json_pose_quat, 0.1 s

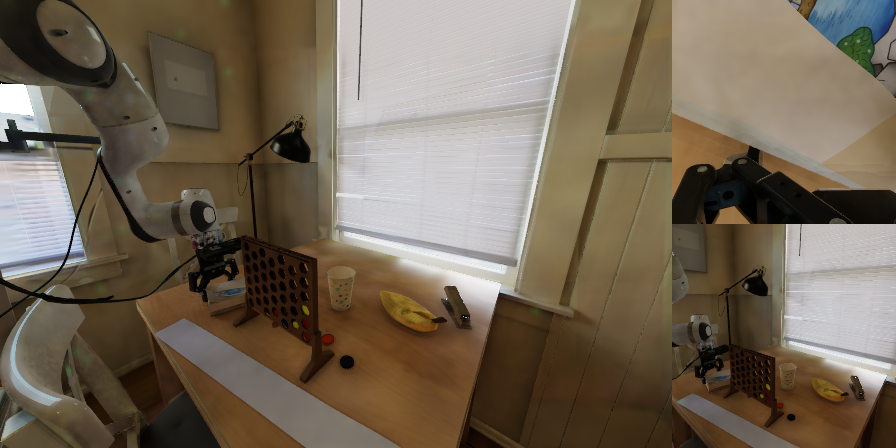R 474 311 9, 4 -16 -99, -98 -21 -1, 88. Camera 261 -434 415, 69 68 -23, 70 -71 1
{"arm": {"position": [0.474, 0.311, 0.009], "rotation": [0.047, 0.776, -0.626, 0.066], "gripper": 0.088}}

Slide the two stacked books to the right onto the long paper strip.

{"arm": {"position": [0.478, 0.292, 0.010], "rotation": [0.053, 0.774, -0.628, 0.068]}}
